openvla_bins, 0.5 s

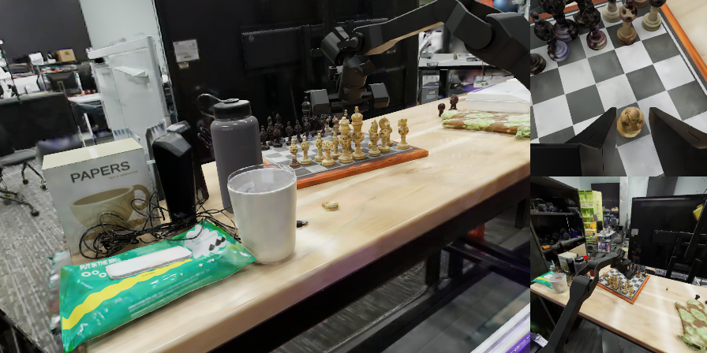R 214 -159 926, 7 48 87, 99 -10 -2, 22. Camera 295, -11 -93 -35

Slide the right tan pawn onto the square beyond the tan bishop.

129 131 133 128 128 128 65
